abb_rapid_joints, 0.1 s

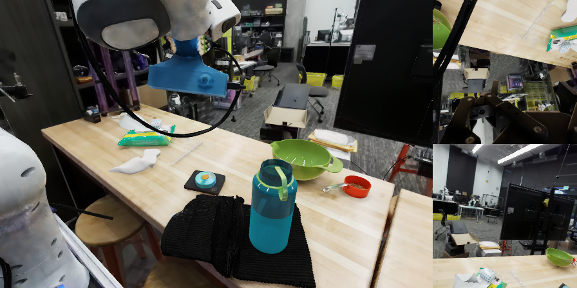R joints 1 -50 -28 -158 27 140 -64, 417 -97 350, 65 39 -66, -43 90 11, 86. Camera -24 -457 478, 71 53 -46, 59 -81 -2
MoveAbsJ [1.2,-49.7,-27.8,-157.6,26.9,139.7,-63.7], vmax, fine, tool0;
g_MoveTo 86.0;

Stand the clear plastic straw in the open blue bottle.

MoveAbsJ [-0.9,-38.5,-7.2,-162.5,25.3,152.1,-43.4], vmax, fine, tool0;
g_MoveTo 85.7;
